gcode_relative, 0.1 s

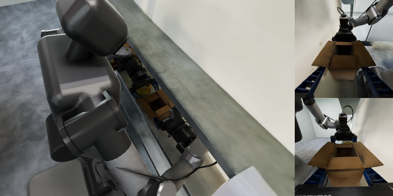R 291 -43 83, -10 98 -14, 99 10 0, 82. L 282 50 93, 10 -95 -28, -99 -11 1, 100. Camera 0 -501 825, 28 58 -77, 90 -43 0

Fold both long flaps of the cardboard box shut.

T1 G91 G1 X0.0 Y0.0 Z0.0 A0.0 B0.0 C0.0 S68.4
T2 G91 G1 X0.0 Y-0.2 Z9.4
